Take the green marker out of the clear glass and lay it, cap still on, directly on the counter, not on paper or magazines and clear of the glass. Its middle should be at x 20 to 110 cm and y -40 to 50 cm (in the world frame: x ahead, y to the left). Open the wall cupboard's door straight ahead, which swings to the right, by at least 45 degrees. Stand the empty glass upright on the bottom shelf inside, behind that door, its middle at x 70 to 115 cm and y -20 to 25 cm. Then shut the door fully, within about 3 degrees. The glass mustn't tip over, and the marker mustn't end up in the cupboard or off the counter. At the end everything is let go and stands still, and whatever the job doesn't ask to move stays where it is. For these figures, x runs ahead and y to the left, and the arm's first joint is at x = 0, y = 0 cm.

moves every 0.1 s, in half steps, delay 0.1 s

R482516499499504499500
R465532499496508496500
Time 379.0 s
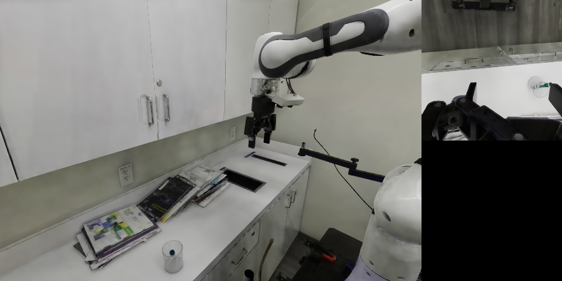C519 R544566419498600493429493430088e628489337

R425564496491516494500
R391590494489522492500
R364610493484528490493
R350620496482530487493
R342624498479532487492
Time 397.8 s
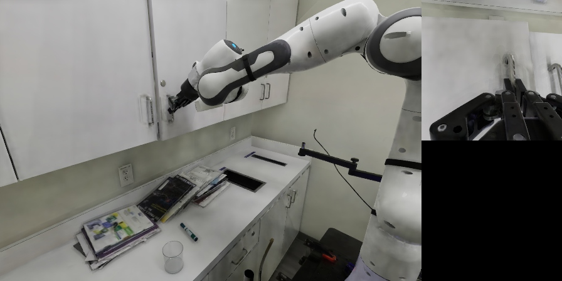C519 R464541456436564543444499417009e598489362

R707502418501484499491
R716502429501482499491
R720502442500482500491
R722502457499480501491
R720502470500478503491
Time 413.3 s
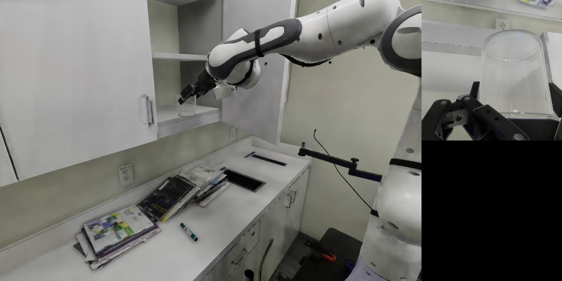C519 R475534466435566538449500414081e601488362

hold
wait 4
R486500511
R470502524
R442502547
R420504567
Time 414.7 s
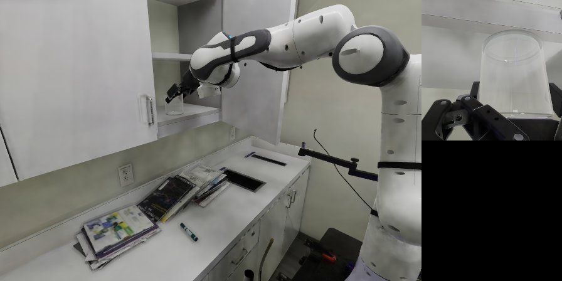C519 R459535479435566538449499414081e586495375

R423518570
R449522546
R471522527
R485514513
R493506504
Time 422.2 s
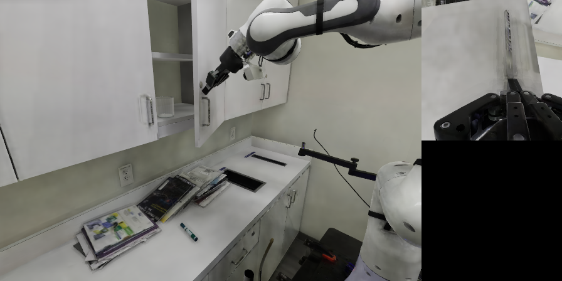C519 R493521443439572531455500411000e625487348

R375490576499522499500
R386490579500520497500
R393488580500520497500
R402488580501518499500
R410490577500518497500
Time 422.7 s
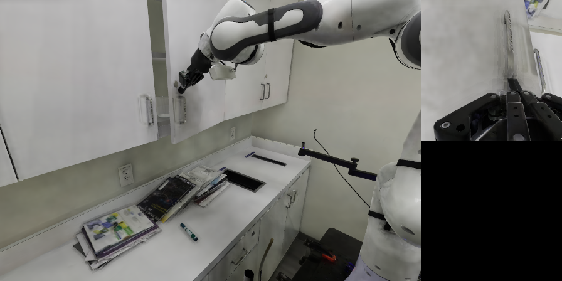C519 R472521452441573535448500414000e605487359

R423490573500518497500
R433492566500516497500
R445492558500514497500
R455492551499512496500
R472492540499512496500
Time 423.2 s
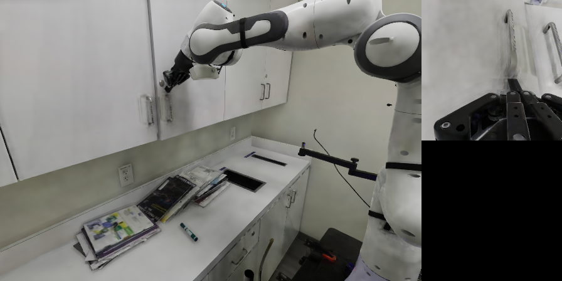C519 R458521461442572539444500417000e592491366

R486492528499510496500
R513492507499510496523
R530492493501510499523
R559492468501510499540
R590494446501508499540
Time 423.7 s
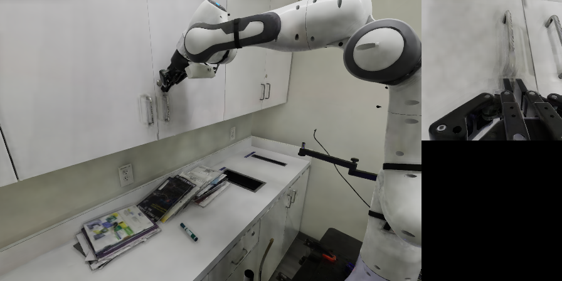C519 R456521462443573539443499418015e589492368

R598498434499508499540
R598498431499508499540
R577502450499508499540
R553506468500506500540
R534508486500506500534
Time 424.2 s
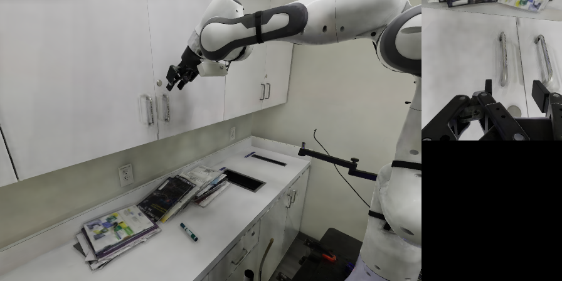C519 R467519453444573539443499418057e600488361

R521508496501508499525
R517506500501508499517
R514502500501508499509
R513500498
R511498497
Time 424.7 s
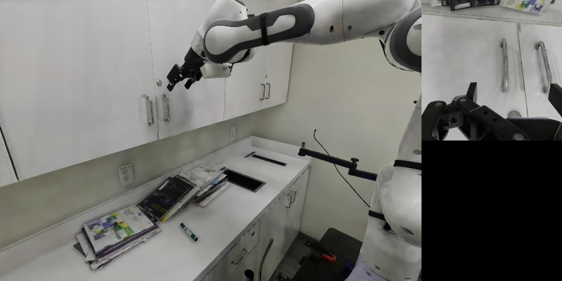C519 R470521452445573540441500419087e603487359

R506498497
hold
hold
hold
hold
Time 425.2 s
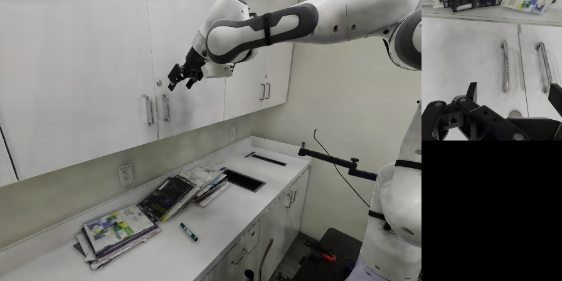C519 R471520452446573541440500420087e604487359

hold
hold
hold
hold
hold
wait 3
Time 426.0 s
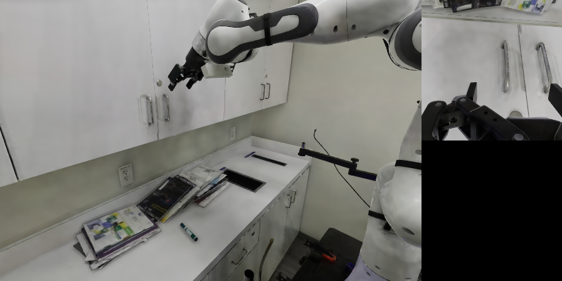C519 R471520452446573541440500420087e604487359

hold
hold
hold
hold
hold
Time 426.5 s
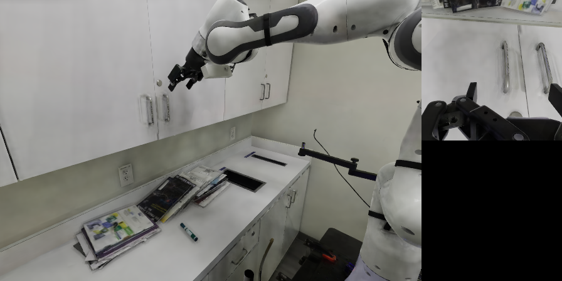C519 R471521452446573541440500420087e604487359

hold
R499496501
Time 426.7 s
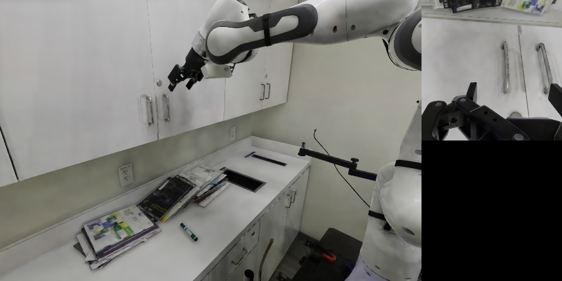C519 R471521452446573541440500420087e604487359

done
